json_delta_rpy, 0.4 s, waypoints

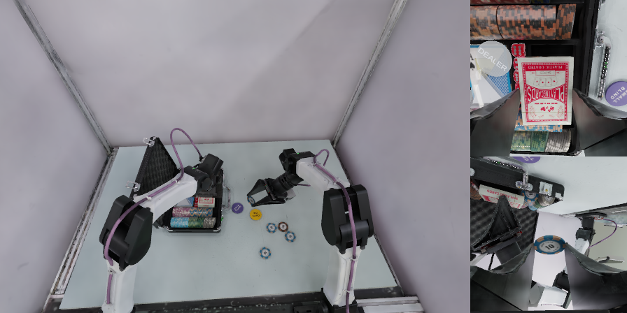R 352 -105 136, -11 68 -72, -94 -31 -14, 39. L 426 72 69, 53 2 -85, -4 -100 -5, 65. Camera -79 -14 869, 66 -3 -75, -5 -100 0

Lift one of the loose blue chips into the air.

{"right": {"position": {"x": -2.1, "y": 4.8, "z": 14.1}, "rotation": {"roll": 1.0, "pitch": -0.4, "yaw": 0.7}, "grip": 0.33}, "left": {"position": {"x": 9.9, "y": -4.9, "z": 6.2}, "rotation": {"roll": -2.2, "pitch": -2.8, "yaw": -0.6}, "grip": 0.59}}
